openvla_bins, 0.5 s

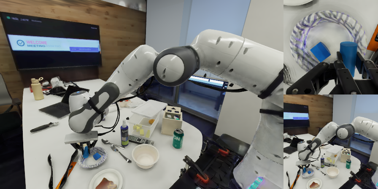R -305 313 688, -4 94 35, -96 5 -27, 27. Camera 609, 3 -94 -34

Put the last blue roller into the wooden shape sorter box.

183 54 136 129 94 115 0
